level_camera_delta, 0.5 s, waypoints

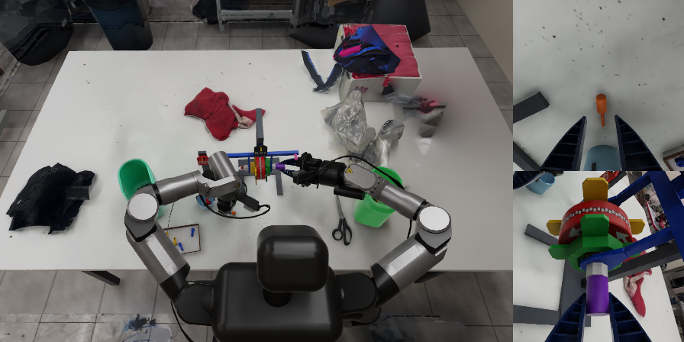R 91 1008 616, -83 40 40, -4 -74 67, 22. L -108 1102 487, 0 100 1, -36 1 -93, 30. Camera 1157, -1 86 51, 100 1 0

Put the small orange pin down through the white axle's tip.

R500500500500500500478 L498536500500500500499
